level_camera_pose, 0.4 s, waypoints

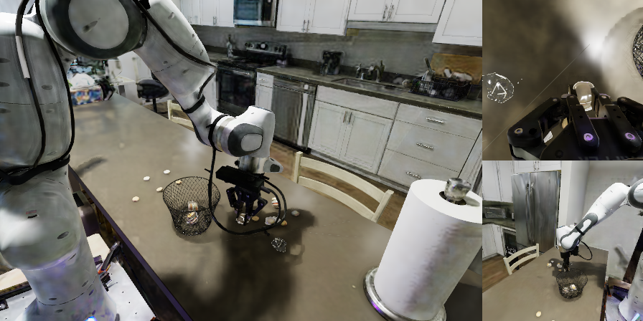R 24 551 644, -12 98 -19, -86 0 52, 23. Camera 590, 2 47 88, 100 -4 0
R506638411488598481414500552023

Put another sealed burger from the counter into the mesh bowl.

R498613416485598485430500571023
